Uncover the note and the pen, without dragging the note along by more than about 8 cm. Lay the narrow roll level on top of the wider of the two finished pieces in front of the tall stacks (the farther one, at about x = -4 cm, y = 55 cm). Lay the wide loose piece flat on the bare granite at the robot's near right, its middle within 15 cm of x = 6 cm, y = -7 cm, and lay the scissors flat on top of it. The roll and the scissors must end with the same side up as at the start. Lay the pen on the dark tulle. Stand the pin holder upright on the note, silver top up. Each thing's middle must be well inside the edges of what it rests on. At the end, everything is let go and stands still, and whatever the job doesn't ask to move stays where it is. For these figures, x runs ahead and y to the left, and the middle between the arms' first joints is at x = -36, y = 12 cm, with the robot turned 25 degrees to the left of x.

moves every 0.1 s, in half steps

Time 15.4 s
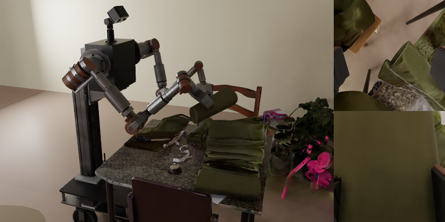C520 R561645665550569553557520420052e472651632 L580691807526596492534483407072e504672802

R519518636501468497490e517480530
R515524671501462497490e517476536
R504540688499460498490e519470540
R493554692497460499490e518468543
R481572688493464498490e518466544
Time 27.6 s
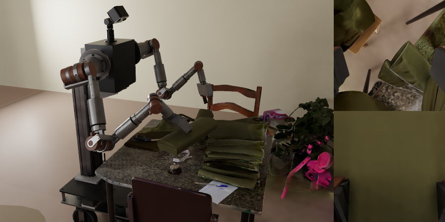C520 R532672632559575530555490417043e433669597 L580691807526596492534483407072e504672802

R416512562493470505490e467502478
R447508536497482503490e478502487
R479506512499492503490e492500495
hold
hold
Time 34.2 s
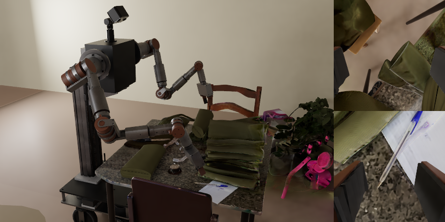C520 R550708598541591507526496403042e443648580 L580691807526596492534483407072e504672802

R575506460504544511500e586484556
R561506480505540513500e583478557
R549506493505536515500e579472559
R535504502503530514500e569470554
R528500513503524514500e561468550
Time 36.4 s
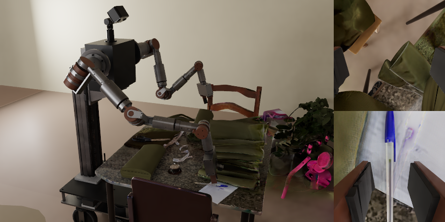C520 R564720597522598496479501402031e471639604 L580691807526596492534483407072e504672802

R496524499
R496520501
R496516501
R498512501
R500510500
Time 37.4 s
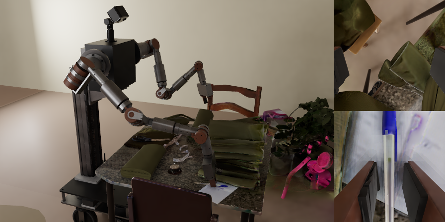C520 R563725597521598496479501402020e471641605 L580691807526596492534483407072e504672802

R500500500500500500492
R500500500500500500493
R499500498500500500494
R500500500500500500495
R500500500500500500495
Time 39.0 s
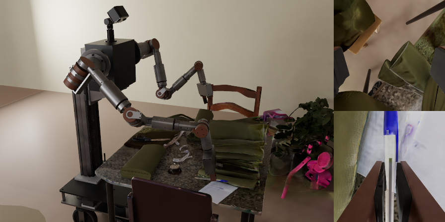C520 R563718597521598496480501402009e470640602 L580691807526596492534483407072e504672802

hold
hold
R497494503501502502500e502498499
R492476513501506504500e499498498
R484456527503512503500e495502493
R475436537502516506500e491502488
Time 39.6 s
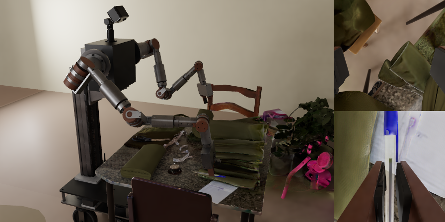C520 R560711601518598497473502404009e469640601 L580691807526596492534483407072e504672802

R459424540499518509500e493500486
R445416543497520510500e489500483
R430418540495524508500e487502481
R417418536490524508500e487502481
R412428528488522509500e490502484
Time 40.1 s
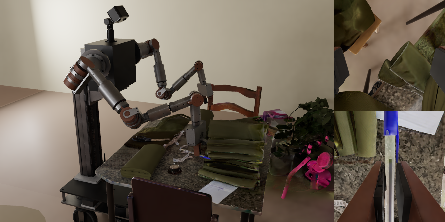C520 R541688612507599489452493412009e467640597 L580691807526596492534483407072e504672802

R418436519488522507500e491500486
R423446511487518505500e491500488
R441462507488514502500e492500490
R465480504494508500500e496500495
R489494500e497500497
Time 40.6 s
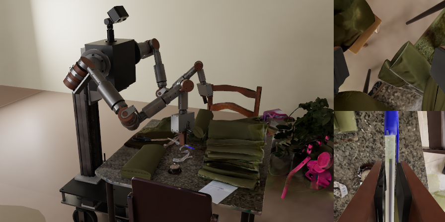C520 R525678615501598479442484420009e465640594 L580691807526596492534483407072e504672802

hold
hold
hold
hold
R503506514500498500500e503502508
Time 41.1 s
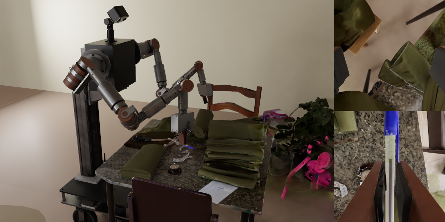C520 R525678615501598479442484420009e465641596 L580691807526596492534483407072e504672802

R509526554503490501500e512508528
R516550609505480502500e522516554
R516570660508470504500e529520579
R505580702510462503500e530522600
R491584733511458500500e530520617
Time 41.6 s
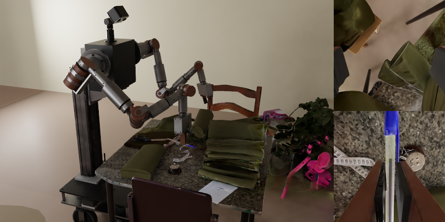C520 R527695654504599486463489408009e470645614 L580691807526596492534483407072e504672802

R471580749510456498500e525514627
R449572757510452498500e520506637
R435560747509452495500e511498636
R424548730507454491500e504492633
R418536708507458489500e498486624
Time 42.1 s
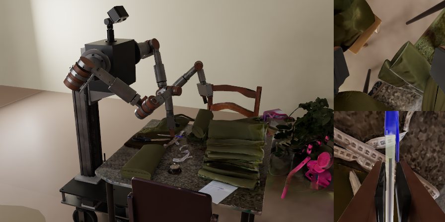C520 R512713718513599498505498400008e474646647 L580691807526596492534483407072e504672802

R420524678507462489500e493482609
R431514644505468490500e490482591
R450506603505478492500e490484567
R469502556502486495500e493492534
R489500521e497496514
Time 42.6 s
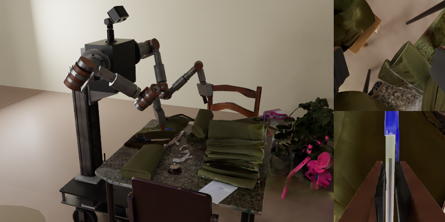C520 R498715747519598506526501403008e472642666 L580691807526596492534483407072e504672802

R498500505
hold
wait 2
R500512500
R500522500
R500524500
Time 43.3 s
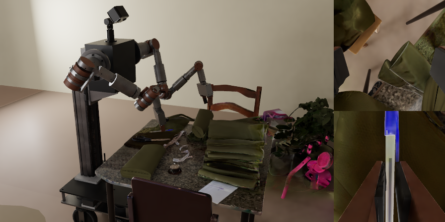C520 R499718747520598506526500403008e471643666 L580691807526596492534483407072e504672802

R498522501
R497512499
R500508500
R500508500e489516500
R500506500500500500517e489514500
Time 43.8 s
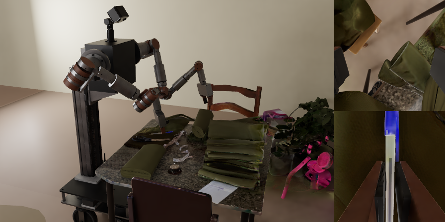C520 R499721747520598506526500403014e470645667 L580691807526596492534483407072e504672802

R496504501503502501517
R500500500500500500505
hold
hold
hold
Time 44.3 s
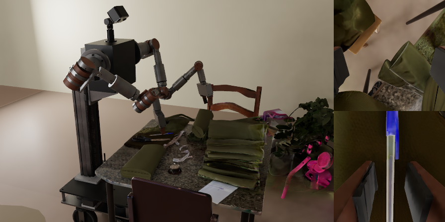C520 R499722747520598506526501403025e469645667 L580691807526596492534483407072e504672802

R500488500
R500476500
R500474500
R500472500500500500540
R500472500500500500540
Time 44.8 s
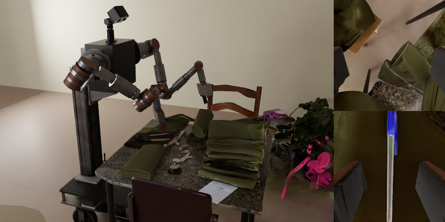C520 R498716747520598506526500404055e470644666 L580691807526596492534483407072e504672802

R503474501500500500519
R503484501
R502496499
Re496508499
hold
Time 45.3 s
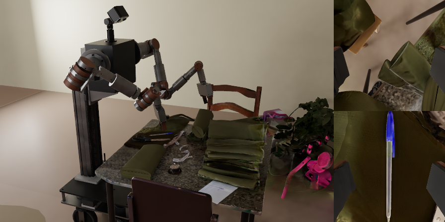C520 R499713747520598506526500403065e471643666 L580691807526596492534483407072e504672802

hold
hold
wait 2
R491500493501506502500e500504489
R469496467503518509500e507508466
R443494438502530518500e512510438
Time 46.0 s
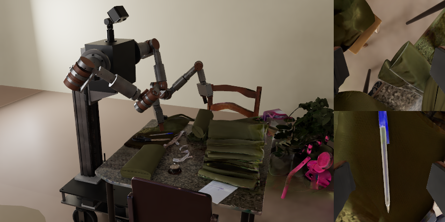C520 R494712742515599505516503401065e472644662 L580691807526596492534483407072e504672802

R428492413499536522500e513510425
R421488405497536522500e510508417
R430488413496530518500e506506430
R457492439495518510500e503504454
R485498476497506503500e500500483
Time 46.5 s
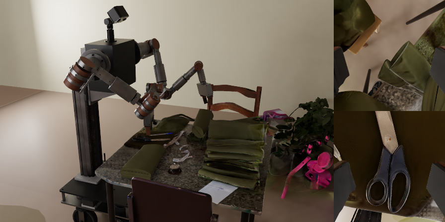C520 R477710722500600500490501400065e474646646 L580691807526596492534483407072e504672802

R499500496
hold
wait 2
R500512500
R499524498
R499528498
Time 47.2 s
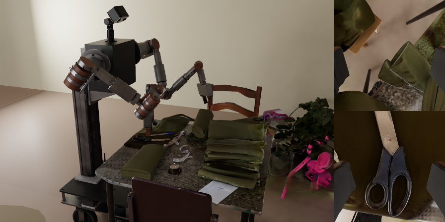C520 R477712722501600501490501400065e473647645 L580691807526596492534483407072e504672802

R501528497
R501526497
R501526497
R501526497
R501526497
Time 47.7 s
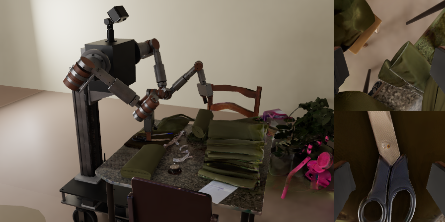C520 R478719722501600501490501401065e472649645 L580691807526596492534483407072e504672802

R499518498
R499512498
R500506500500500500460
R500502500500500500460
R500500500500500500460
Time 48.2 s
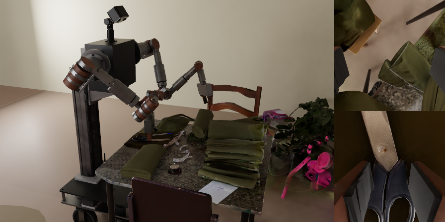C520 R478721722501600501490501400023e471650644 L580691807526596492534483407072e504672802

R501502496500500500469
R503506490498500501488e492508496
R501496497
hold
hold
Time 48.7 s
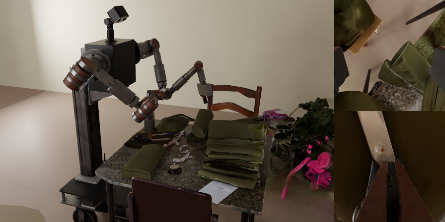C520 R478721722500600501490501400000e470651644 L580691807526596492534483407072e504672802

R500488500
R500476500
R502474499
R500472500
R500472500
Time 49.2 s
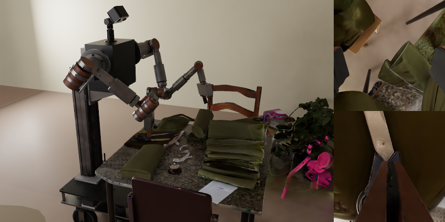C520 R478715721500600500490500400000e472649644 L580691807526596492534483407072e504672802

R503474501
R503476501
R500476500
R500472500
R501472502
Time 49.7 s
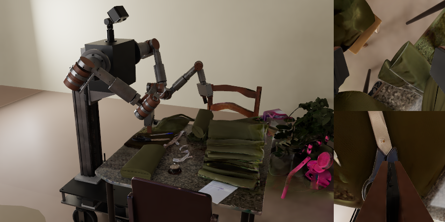C520 R478709721500600500490500400000e474646645 L580691807526596492534483407072e504672802

R501472502
R501472502
R502472499
R502476499
R501488502
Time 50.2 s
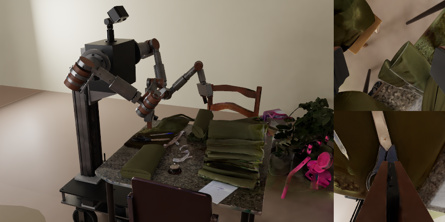C520 R478702721500600500490500400000e475644645 L580691807526596492534483407072e504672802

hold
hold
hold
R500512500500502500540
R498524501500502500540
R498528501500500500540
